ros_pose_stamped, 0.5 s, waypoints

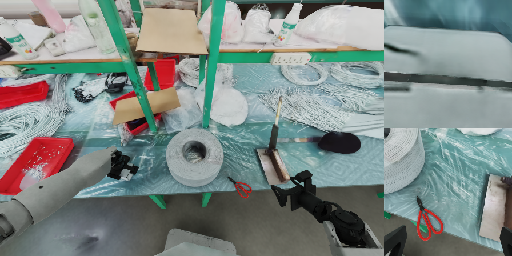R 396 -249 258, 67 41 -62, 52 -86 0, 89. L 379 529 30, 1 19 -98, -100 6 0, 84. Base. Head 12 54. Camera 147 71 885, 57 12 -81, 20 -98 0
right_pose: {position: {x: 0.3955, y: -0.2490, z: 0.2581}, orientation: {x: -0.868, y: -0.242, z: -0.418, w: 0.117}}
right_gripper: {position: 0.0894}
left_pose: {position: {x: 0.3794, y: 0.5294, z: 0.0301}, orientation: {x: -0.683, y: 0.724, z: 0.066, w: 0.069}}
left_gripper: {position: 0.0838}
base: {forward: 0.0000, left: 0.0000, turn_left: 0.000}
head: {pan: 0.205, tilt: 0.942}

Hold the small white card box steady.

right_pose: {position: {x: 0.3957, y: -0.2489, z: 0.2581}, orientation: {x: -0.868, y: -0.242, z: -0.418, w: 0.117}}
left_pose: {position: {x: 0.3798, y: 0.5303, z: 0.0315}, orientation: {x: -0.683, y: 0.724, z: 0.065, w: 0.069}}
left_gripper: {position: 0.0804}
base: {forward: -0.0001, left: 0.0001, turn_left: 0.001}
